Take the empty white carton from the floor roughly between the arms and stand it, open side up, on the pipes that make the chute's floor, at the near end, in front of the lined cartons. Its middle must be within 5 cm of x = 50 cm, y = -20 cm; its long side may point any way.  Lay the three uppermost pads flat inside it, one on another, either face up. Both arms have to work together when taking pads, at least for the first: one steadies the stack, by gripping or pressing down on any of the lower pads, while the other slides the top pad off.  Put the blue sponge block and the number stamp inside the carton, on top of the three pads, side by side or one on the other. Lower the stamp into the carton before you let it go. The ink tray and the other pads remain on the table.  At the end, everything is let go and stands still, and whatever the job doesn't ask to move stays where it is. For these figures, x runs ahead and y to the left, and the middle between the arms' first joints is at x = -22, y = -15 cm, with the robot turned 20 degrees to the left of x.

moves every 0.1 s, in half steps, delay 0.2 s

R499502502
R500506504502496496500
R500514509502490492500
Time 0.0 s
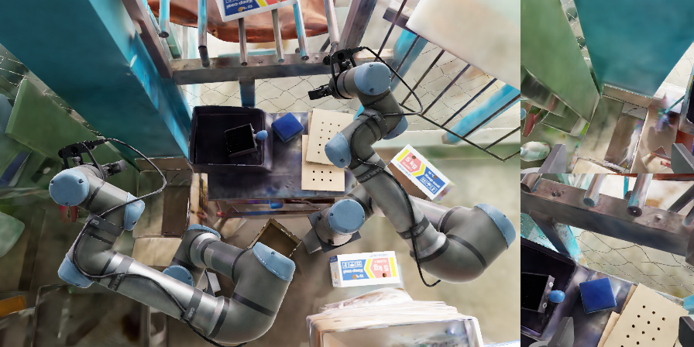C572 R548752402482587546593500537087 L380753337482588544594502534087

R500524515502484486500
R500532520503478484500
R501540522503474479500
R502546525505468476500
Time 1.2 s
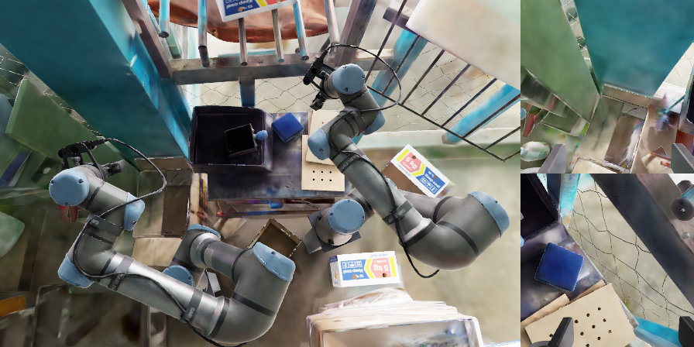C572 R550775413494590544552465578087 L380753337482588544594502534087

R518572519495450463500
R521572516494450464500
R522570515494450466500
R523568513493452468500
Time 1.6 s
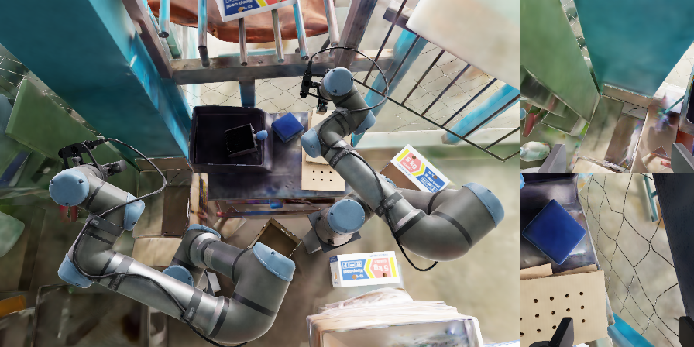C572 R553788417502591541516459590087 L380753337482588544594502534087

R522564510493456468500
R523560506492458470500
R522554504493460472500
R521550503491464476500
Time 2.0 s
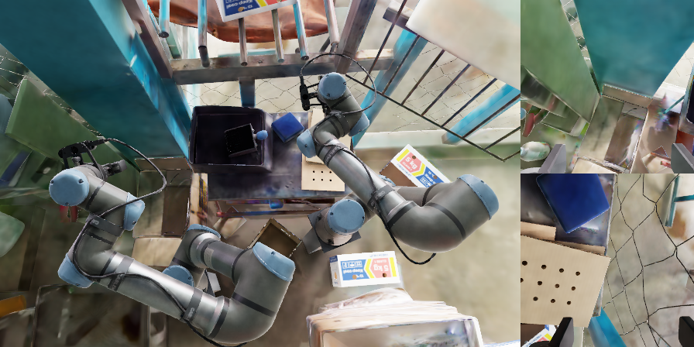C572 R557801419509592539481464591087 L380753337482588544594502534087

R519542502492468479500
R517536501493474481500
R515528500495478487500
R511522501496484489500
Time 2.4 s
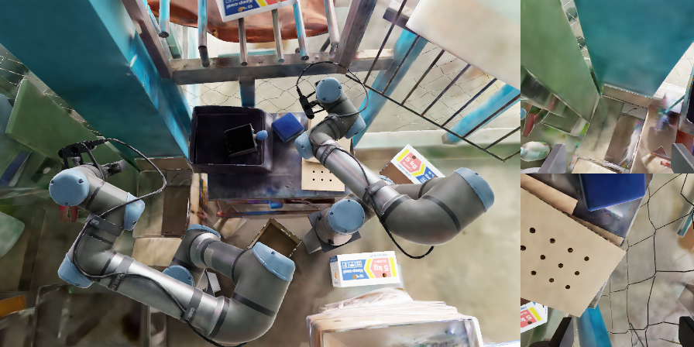C572 R560809420514592536456473585087 L380753337482588544594502534087

R506514501496490494500
R502506501
hold
hold
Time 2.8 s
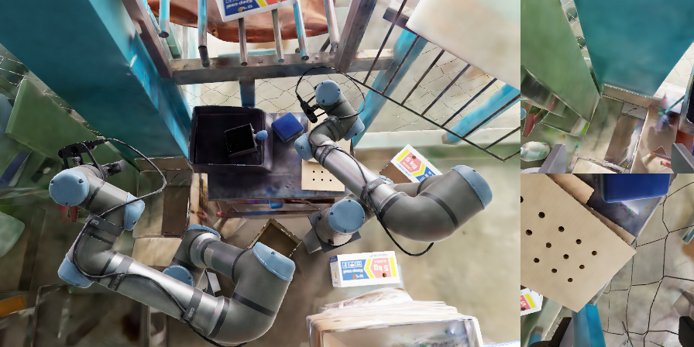C572 R562813420516592536446478581087 L380753337482588544594502534087

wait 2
R501504503501498498500
R505518513498492495500
R510536527496482489500
R515556538492474483500
R521568545492468479500
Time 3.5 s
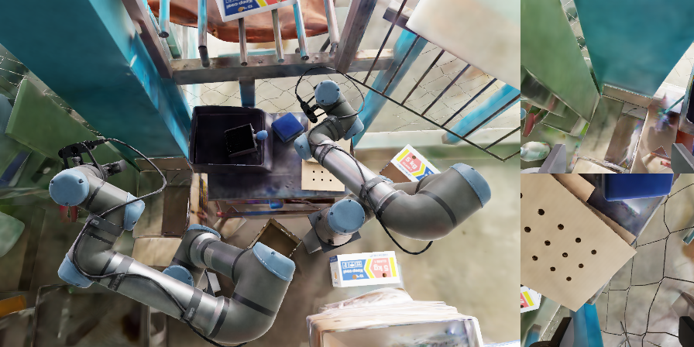C572 R562815421517592536443480580087 L380753337482588544594502534087

R529582547489464475500
R534588545488462474500
R538590537487462476500
R538584531487464476500
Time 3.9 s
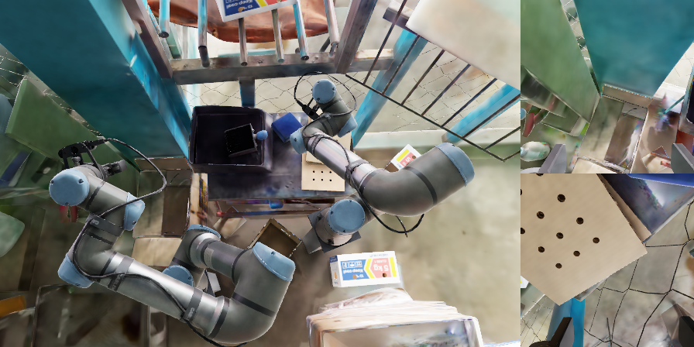C572 R566827429522591534426492567087 L380753337482588544594502534087

R537574524487468481500
R530560516490476484500
R520538509493486490500
R510518502498494495500
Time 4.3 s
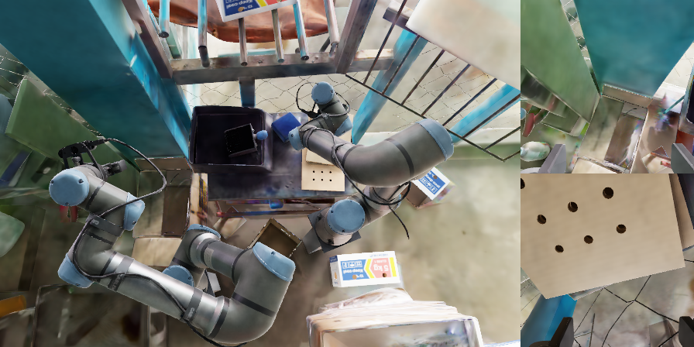C572 R573842435527591532413508549087 L380753337482588544594502534087

R504504502
hold
hold
hold
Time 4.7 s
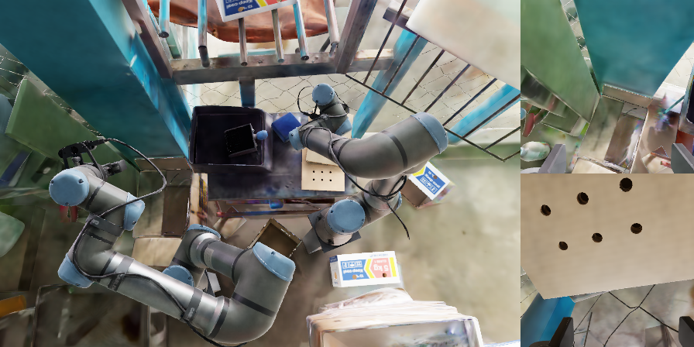C572 R575845436528590532412512545087 L380753337482588544594502534087

hold
L502520505497502497500
L514572517490510489500
L538652533477522478500
L575728539463534470500
L621784525452544467500
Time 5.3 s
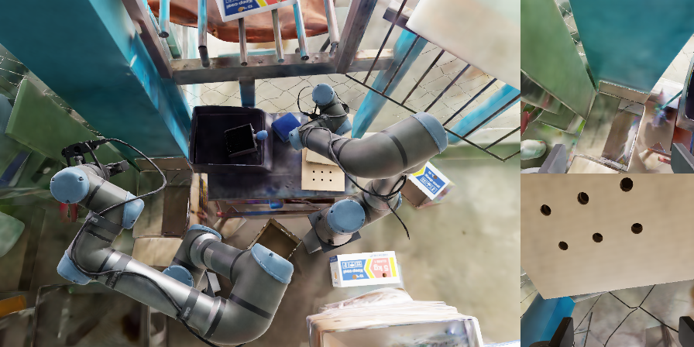C572 R575845436529590532412512545087 L381761338487590541595500530087

L591694507466530478500
L621706477461536480500
L656730436449544481500
L643706439456540482500
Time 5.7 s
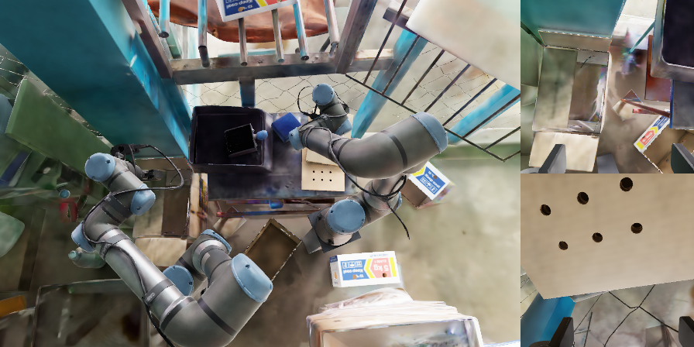C572 R575845436528590532412512545087 L398802342510598519599487510087

L640680397455540488500
L646674352450546490500
L629652364454542490500
L598610356460538495500
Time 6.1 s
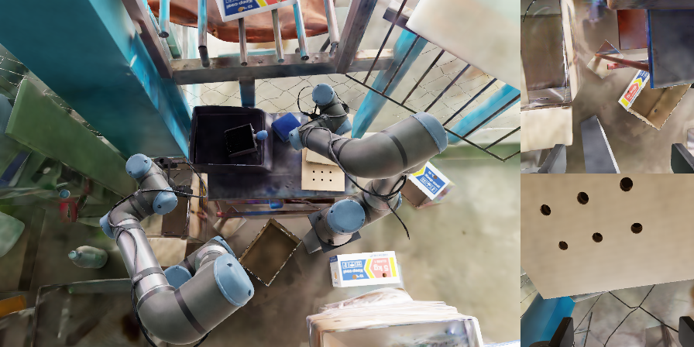C572 R575845436528590532412512545087 L424838328521597486597477490087

L580590343463536498500
L587596307456544499500
L543550374473526501500
L515520443488512501500
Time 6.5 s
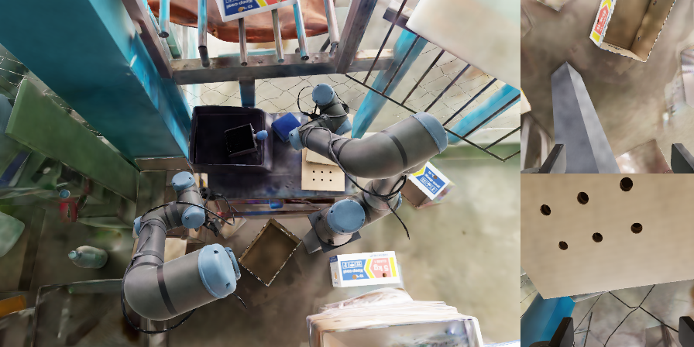C572 R575845436528590532412512545087 L445861298516587454591468472087

L502506486
hold
hold
hold
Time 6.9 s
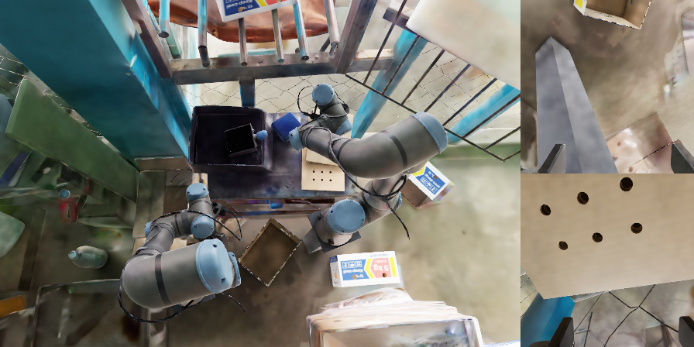C572 R575845436528590532412512545087 L448866287512583446588466467087

hold
L503504499500504500500
L505518498501518503500
L512538497502536505500
L518556495503552508500
L526568492505562509500
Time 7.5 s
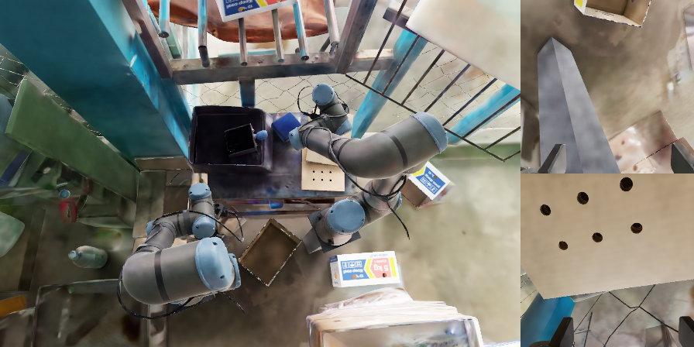C572 R575845436528590532412512545087 L449868287507584446586467461087

L527572488507566510500
L530572483507566508500
L528566482507560508500
L524554482506550505500
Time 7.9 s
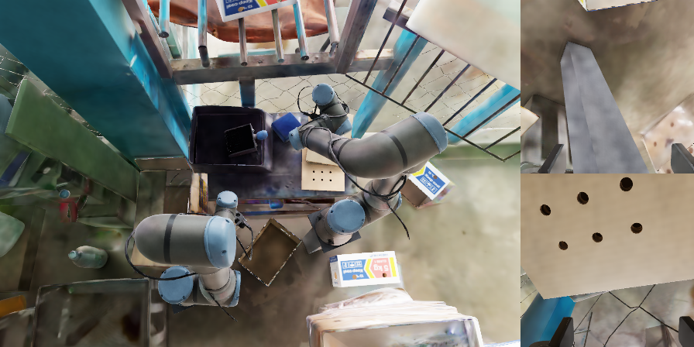C572 R575845436528590532412512545087 L453880285482585450567474430087

L516534490505532504500
L506516496502514501500
L503504499
hold
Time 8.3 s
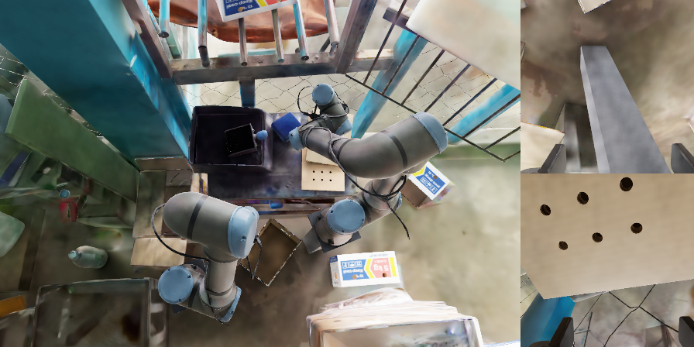C572 R575845436528590532412512545087 L457889282466586461546478414087

hold
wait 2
L505506504501504498500
L518524513503516497500
L543550522508534497500
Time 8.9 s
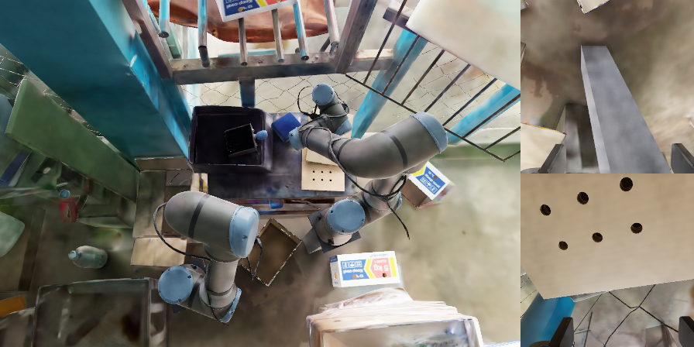C572 R575845436528590532412512545087 L457889282466586461545478413087

L567580522511552496500
L588604514514564493500
L601626496513572491500
L607640470514578489500
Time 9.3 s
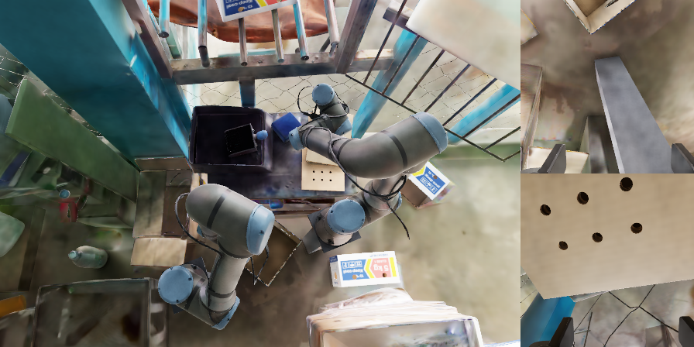C572 R575845436528590532412512545087 L466899285461588474523482404087

L599648443514580489500
L583646422514578489500
L560634413512570488500
L538616414510560489500
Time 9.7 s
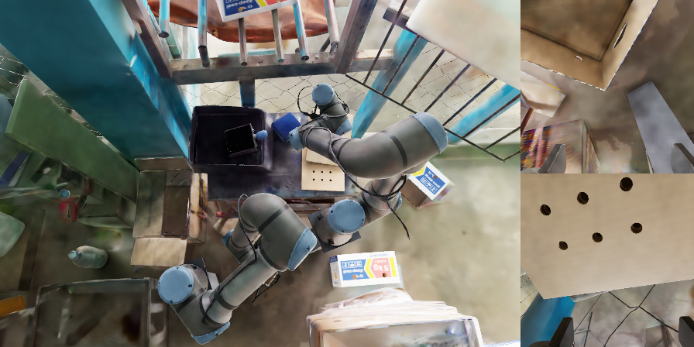C572 R575845436528590532412512545087 L485924279462592502475491404087

L518590429506546492500
L507556452504530495500
L500524480501514498500
L500506496
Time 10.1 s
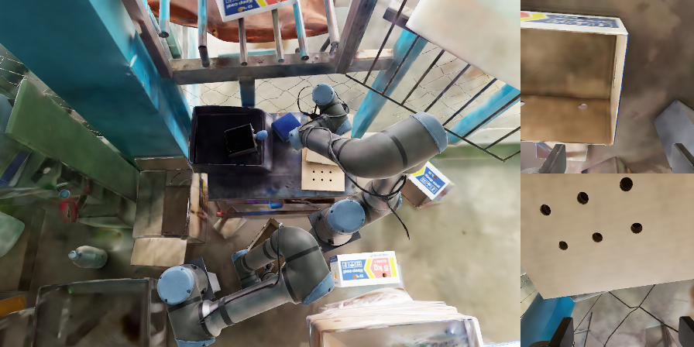C572 R575845436528590532412512545087 L492944265471594519442499418087

hold
hold
hold
L500522504
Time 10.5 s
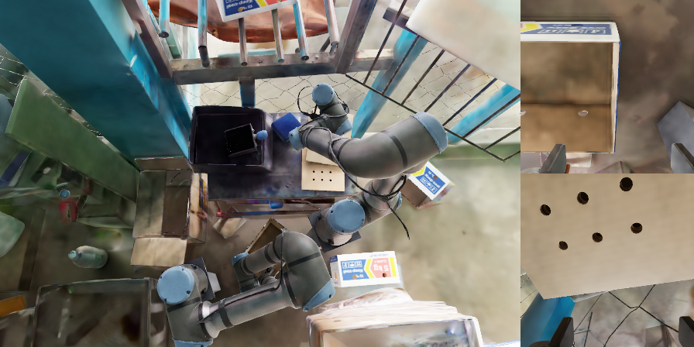C572 R575845436528590532412512545087 L492946263473594521439500421087

L499574517
L487636527500502500500
L470674530502504501500
L455668521502506501500
L460620510
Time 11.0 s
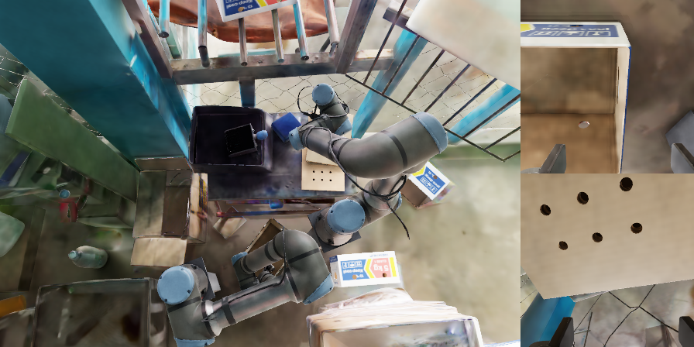C572 R575845436528590532412512545087 L491962266473594521438500421087

L477556502
L495514502
hold
hold
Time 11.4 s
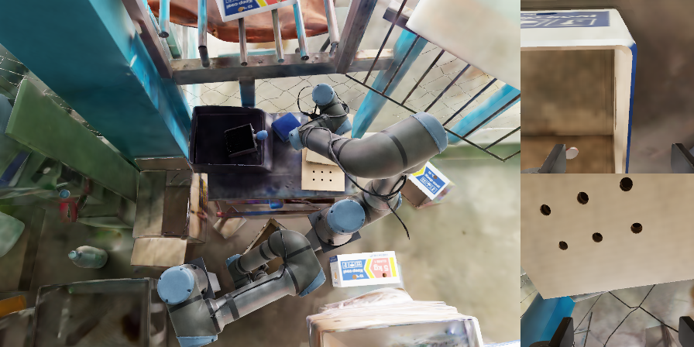C572 R575845436528590532412512545087 L485981268473594522437500422087

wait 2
L500500500500500500460
L500500500500500500460
L500500500500500500460
L500500500500500500460
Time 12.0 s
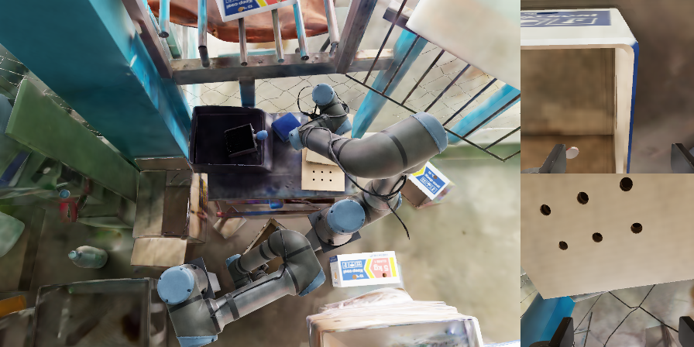C572 R575845436528590532412512545087 L485981268473594522437500423079

L500500500500500500460
L500500500500500500460
L500500500500500500463
L500500500500500500479
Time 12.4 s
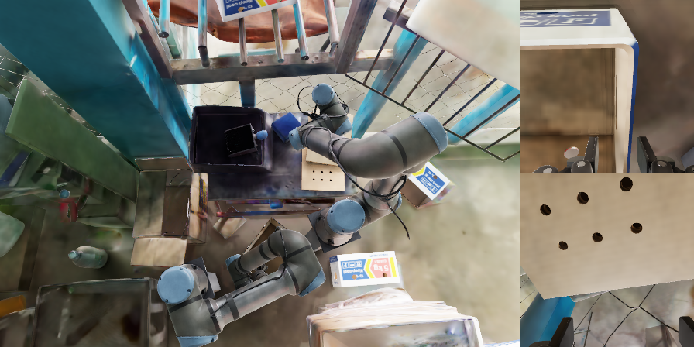C572 R575845436528590532412512545087 L485981268473594522437500423028

L500500500500500500492
L500500500500500500494
L500500500500500500494
L500500500500500500494
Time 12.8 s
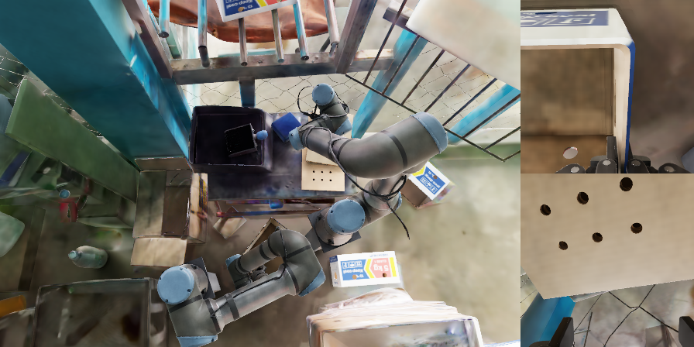C572 R575845436528590532412512545087 L485981268473594522437500423005

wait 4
L500488500
L500474500502500496494
L500464500
L502464501504500495494
L502476501
L502488501
